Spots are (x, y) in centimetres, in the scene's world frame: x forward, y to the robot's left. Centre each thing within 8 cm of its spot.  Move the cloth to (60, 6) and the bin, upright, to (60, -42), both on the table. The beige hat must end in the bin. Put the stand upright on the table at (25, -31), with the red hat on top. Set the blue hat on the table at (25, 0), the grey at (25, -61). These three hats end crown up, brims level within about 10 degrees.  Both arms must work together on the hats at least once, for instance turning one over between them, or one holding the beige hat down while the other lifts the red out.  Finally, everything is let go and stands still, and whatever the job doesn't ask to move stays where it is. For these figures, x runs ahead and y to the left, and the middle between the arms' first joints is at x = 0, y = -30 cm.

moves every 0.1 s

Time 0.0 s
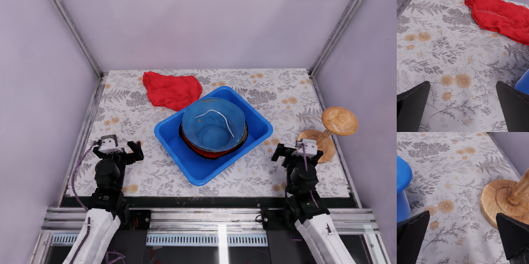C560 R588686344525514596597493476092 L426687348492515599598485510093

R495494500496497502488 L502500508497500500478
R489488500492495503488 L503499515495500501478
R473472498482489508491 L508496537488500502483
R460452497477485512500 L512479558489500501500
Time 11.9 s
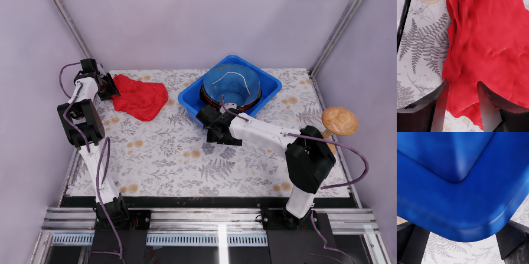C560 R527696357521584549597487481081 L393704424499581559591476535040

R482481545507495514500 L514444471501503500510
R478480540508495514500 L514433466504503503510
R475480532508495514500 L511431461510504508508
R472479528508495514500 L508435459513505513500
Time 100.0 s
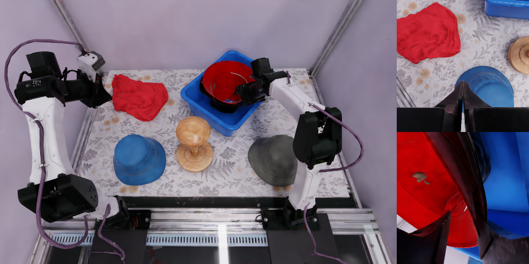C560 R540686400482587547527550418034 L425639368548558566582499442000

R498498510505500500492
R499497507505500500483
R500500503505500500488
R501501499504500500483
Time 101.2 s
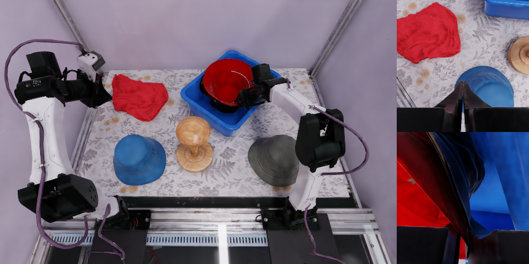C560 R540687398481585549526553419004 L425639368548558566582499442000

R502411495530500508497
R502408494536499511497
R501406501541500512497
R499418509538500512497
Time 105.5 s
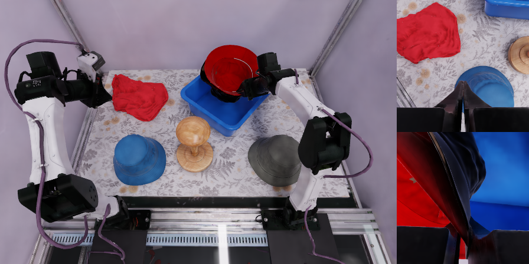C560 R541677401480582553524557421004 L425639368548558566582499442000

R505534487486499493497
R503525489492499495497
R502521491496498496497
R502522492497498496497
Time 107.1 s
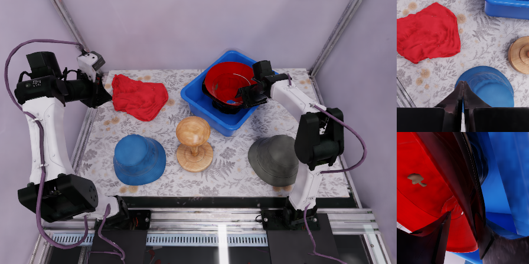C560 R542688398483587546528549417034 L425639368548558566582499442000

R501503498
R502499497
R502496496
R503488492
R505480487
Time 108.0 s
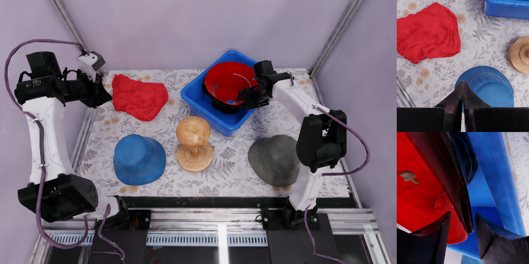C560 R543685393484590542529545415034 L425639368548558566582499442000

R504440489508501503500
R503439491510501503500
R502447494509501503500
R502455495507501503500
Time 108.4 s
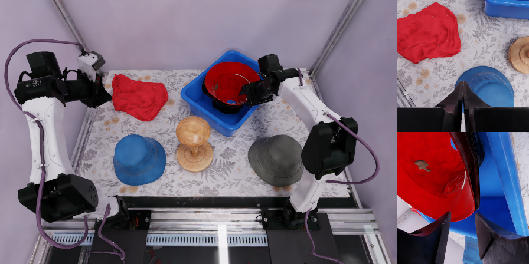C560 R543675392483587547528549418034 L425639368548558566582499442000

R502466496505501502500
R502472497504501502500
R502475497504501502500
R501474498505501502500
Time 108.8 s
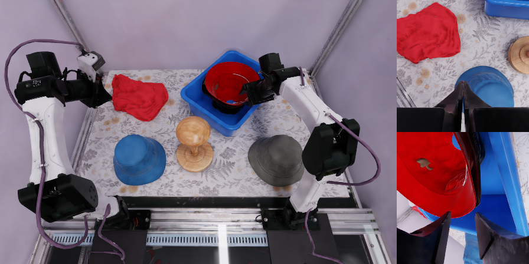C560 R543674391483587546528549418034 L425639368548558566582499442000

R501474499505501502500
R501474499505501502500
R501475499505501502500
R501481500504501502500
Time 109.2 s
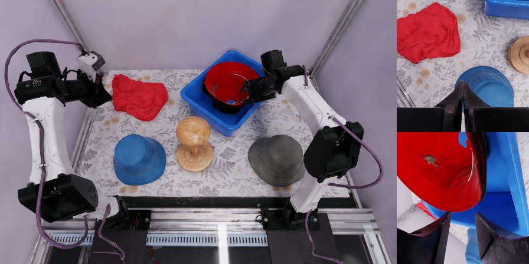C560 R543669391483585549528552419034 L425639368548558566582499442000

R501492500
hold
R500507500
R499507500
R499506500
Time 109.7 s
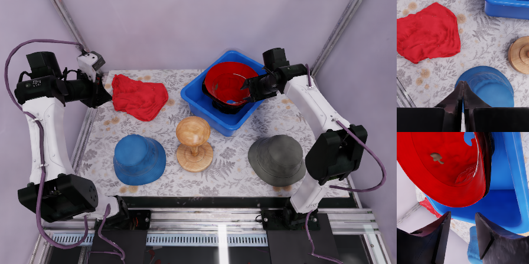C560 R543665390482584552527555421034 L425639368548558566582499442000

R499506500
R499506500
R499506500
R499506500
R499506500
R499506501
R500506500
R500504500
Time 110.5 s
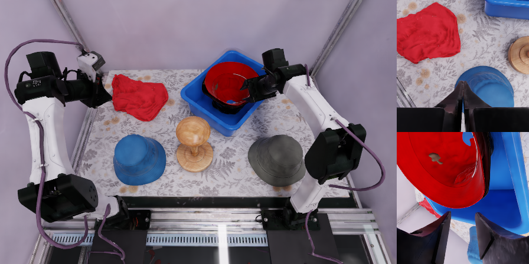C560 R543666391482584551527554420034 L425639368548558566582499442000

hold
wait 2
R500505501
R500509501
R500520504
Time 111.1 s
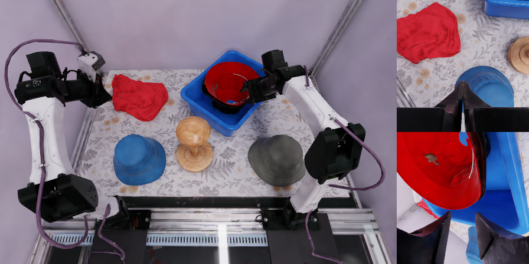C560 R543669390482585549527552419034 L425639368548558566582499442000

R499527507
R498530511
R496530514503500501500
R495517517504500501500
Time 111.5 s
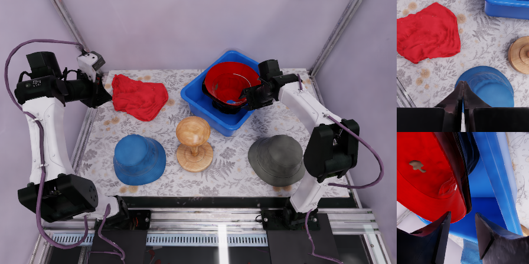C560 R543679390483587546527550418034 L425639368548558566582499442000

R495506519505500501500
R495497517505500501500
R496492515505500501500
R497489513505500501500
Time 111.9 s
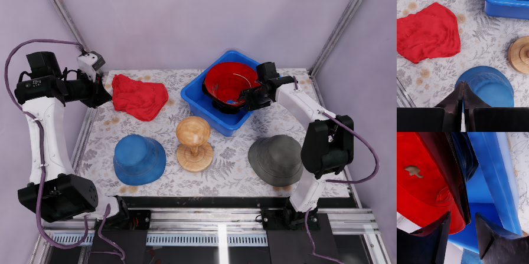C560 R543684392483587546527549417034 L425639368548558566582499442000

R498487512505500501500
R498486512506500501500
R498486511506500501500
R498488510505500501500
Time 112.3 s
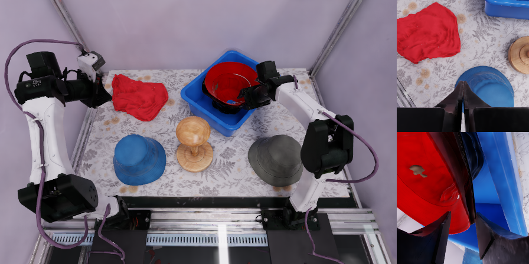C560 R543682393482586548527551418034 L425639368548558566582499442000

R499491507503500501500
R499495504
hold
R500503499
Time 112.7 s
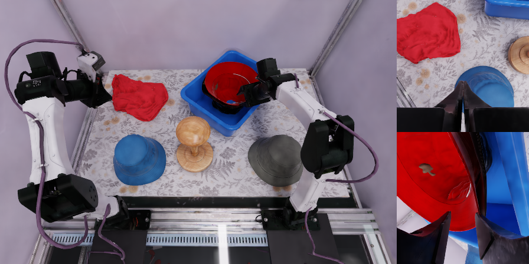C560 R542680395482584550527554420034 L425639368548558566582499442000

R500504498
R500503498
R500503498
R500502498
R501502498
R500502498
R501502498
R500502498
R500502499
R500502500
R500502502
R499502504
R498500506
R497497508
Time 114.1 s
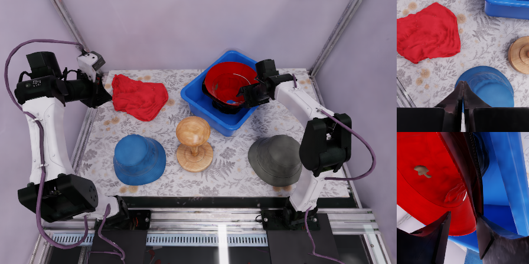C560 R542682396482585549527552419034 L425639368548558566582499442000

R497493510
R497492509
R498493509
R498493509
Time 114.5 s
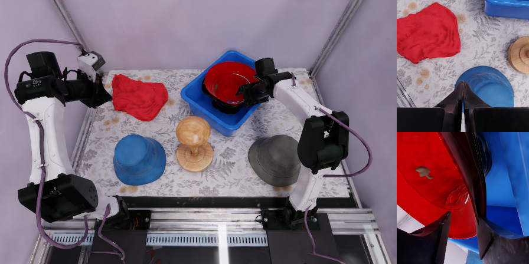C560 R541682397482586548527551419034 L425639368548558566582499442000

R498493509
R498492508
R498492506
R499491505
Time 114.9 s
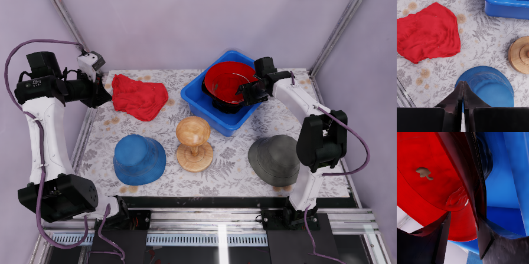C560 R541682398482586548527551418034 L425639368548558566582499442000

R499491505
R499492505
R499492504
R499495502
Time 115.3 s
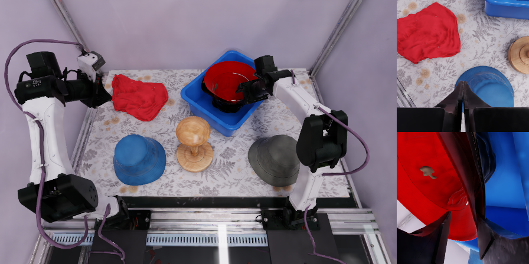C560 R541681399481585549527553419034 L425639368548558566582499442000

R500498501
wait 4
R500502500
R500502500
R500504500
R500505500
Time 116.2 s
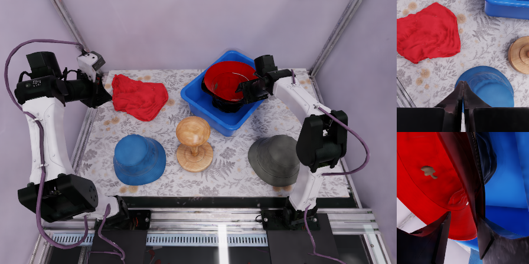C560 R541680400481585550526553419034 L425639368548558566582499442000

R501506498500500499485
R501508496500500499485
R502509493500501499478
R503511490501500500488
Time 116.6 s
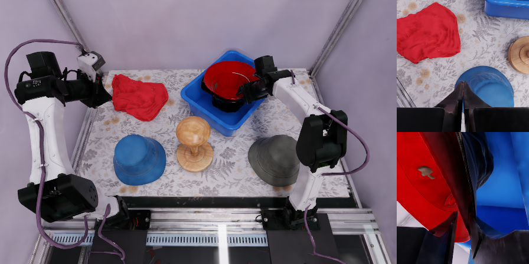C560 R541682398482586548527551418013 L425639368548558566582499442000

R504509490501500500483
R503501493504500500490
R502490500507500501495
R502490500506500501500
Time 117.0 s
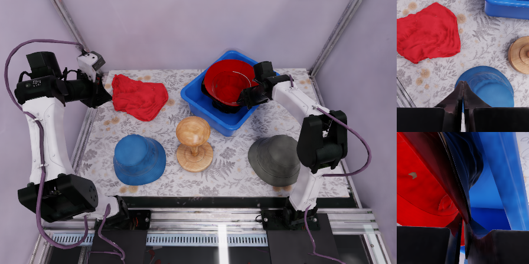C560 R542686396483587546527549417003 L425639368548558566582499442000

R501488500506500501500
R501486500506500501500
R502475499507500501498
R502465498509500502498
R503453496512500503498
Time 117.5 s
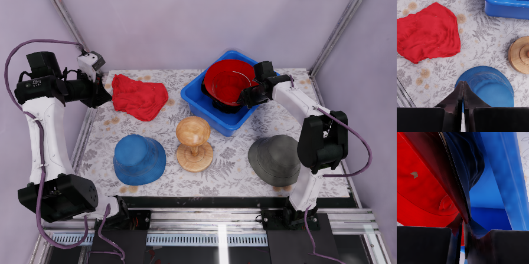C560 R542685396482587547527550417002 L425639368548558566582499442000

R503442495515500504498
R504430493522500506498
R504425491528500508499
R503428491533500511499
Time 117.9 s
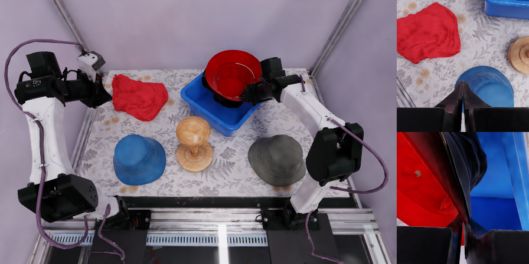C560 R543671392480579557525561425002 L425639368548558566582499442000

R501429497538499513499
R499437505536499512499
R499444510532499511499
R498454512525499508499
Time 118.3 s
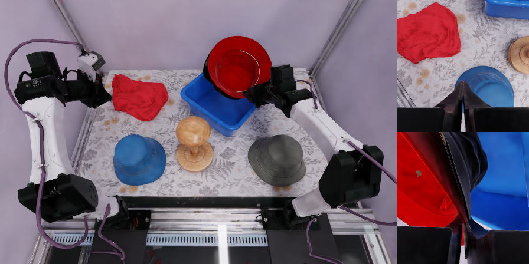C560 R543662390476564573520577439002 L425639368548558566582499442000

R498462510520499507499
R499467507516499505499
R499470505514499505499
R499470504513499504499
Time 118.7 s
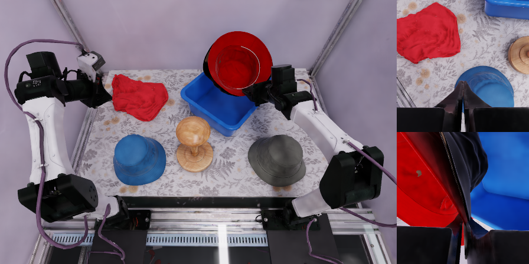C560 R543660391475560576518580443002 L425639368548558566582499442000

R499470503513499504499
R499472503512499504499
R499476505510499503499
R499484506508499502499
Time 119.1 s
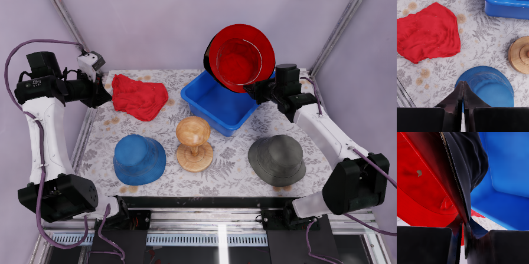C560 R543654391473553581516585450002 L425639368548558566582499442000

R499493506504499501499
R499499504
R499502502
R500504501
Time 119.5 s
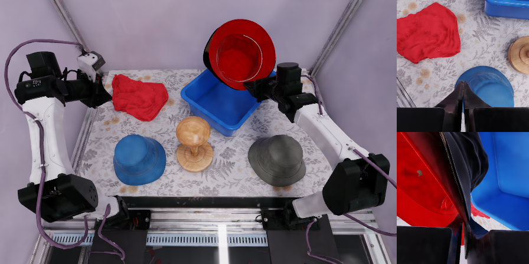C560 R543652392472549582515587453002 L425639368548558566582499442000

R500504501
R500504501
R500504501
R500504501
R500504501
R500504501
R500504501
R500503500
hold
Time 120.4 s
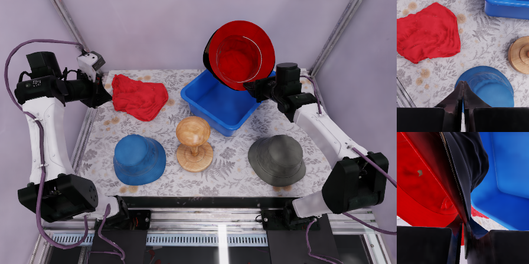C560 R543653392472550582516587452002 L425639368548558566582499442000

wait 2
R500505501497500499499
R500510503494500498499
R500525507485500495499
R500535510477500492499
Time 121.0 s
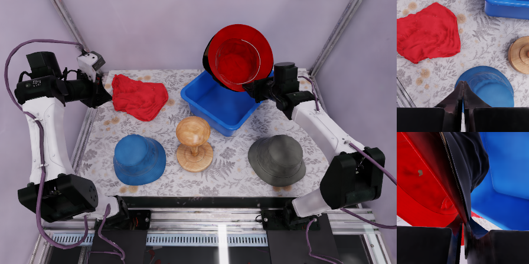C560 R543657394472556578517583447002 L425639368548558566582499442000

R500543510473500490499
R501549505470500489499
R502553498469500489499
R503553494469501489499
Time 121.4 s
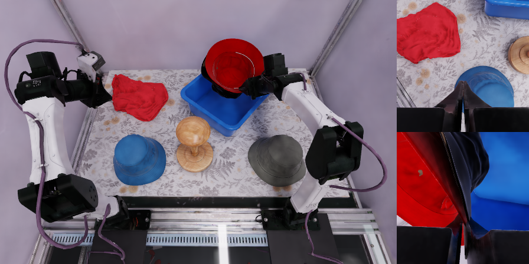C560 R542670400477575562523566428002 L425639368548558566582499442000

R503543489476501491499
R504533486483500493499
R503524484490500495499
R501518487494499496499
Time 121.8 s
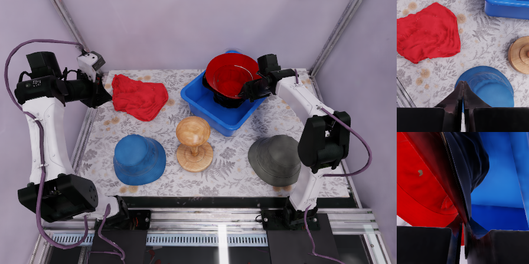C560 R543679400481584550525554419002 L425639368548558566582499442000

R501520490496500497499
R500524490496500497499
R500520491496500497499
R499513493497500498499
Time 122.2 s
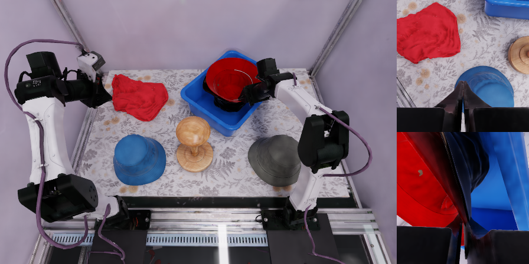C560 R543683398482585549525552418002 L425639368548558566582499442000

R499508495498500498533
R499508495498500498533
R499509492497500498528
R500511489495500497500
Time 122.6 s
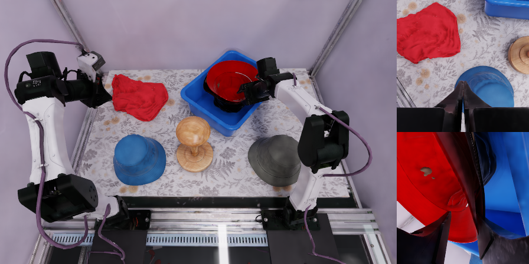C560 R543682400481584551525554420034 L425639368548558566582499442000

R500511489495500497500
R501510490495500498500
R503508491495500498500
R503507492496500499500
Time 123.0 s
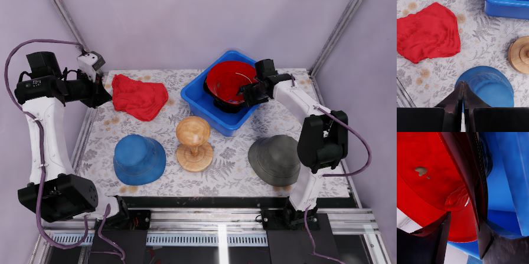C560 R542684398482585549526552419034 L425639368548558566582499442000

R503504494497500499500
R502503496
R502502498
R503495496
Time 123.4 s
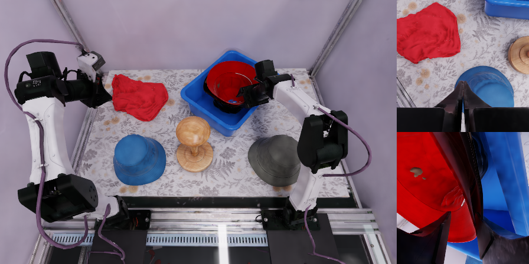C560 R543685397483586547527550418034 L425639368548558566582499442000

R503489493
R504482490
R504473488
R504467490503500501500
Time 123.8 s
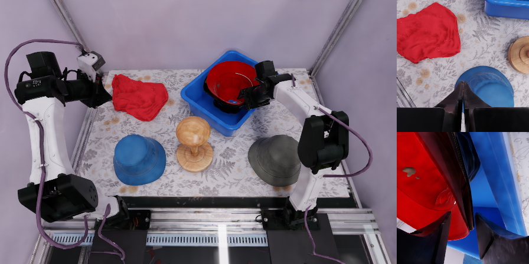C560 R543685394484588544527547416034 L425639368548558566582499442000

R503464492505500501500
R500470500506500501500
R496478507507500502500
R496483511507500502500
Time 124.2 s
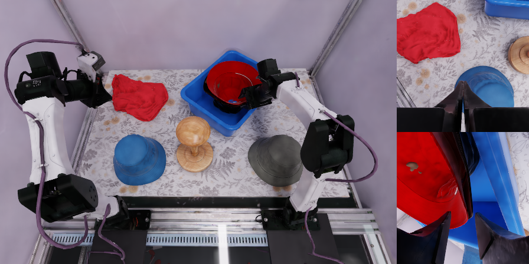C560 R544681392484588545527548416034 L425639368548558566582499442000

R496484513507500502500
R496484513507500502500
R496484513507500502500
R496484513507500502500
R496484513507500502500
R497485512507500502500
R498488509505500501500
R498493504
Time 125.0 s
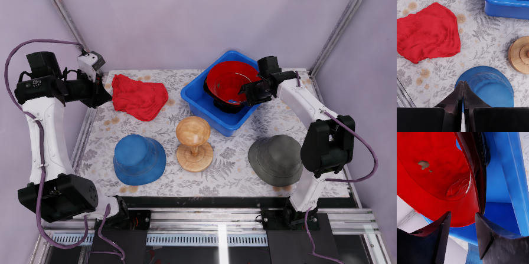C560 R543678395482585550526553419034 L425639368548558566582499442000

R499496501
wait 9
R501501499
R501501500
R502502502
R503503503
R503504505
R503506506
R502508507
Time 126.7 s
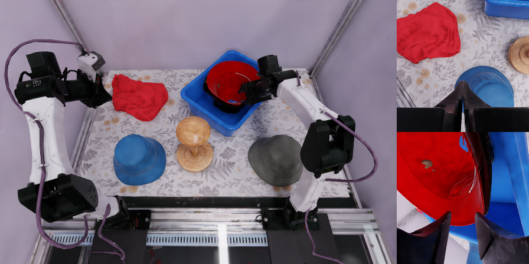C560 R543677396482584551526554420034 L425639368548558566582499442000

R501510508
R500512509
R499514510
R499515510
R500515510
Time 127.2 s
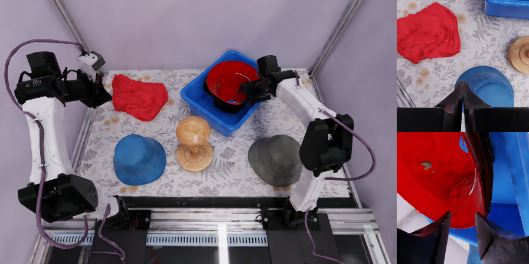C560 R543678397482585550526553420034 L425639368548558566582499442000

R501513509
R501512509
R501511507
R501511507
R501511507
R501511507
R500511507
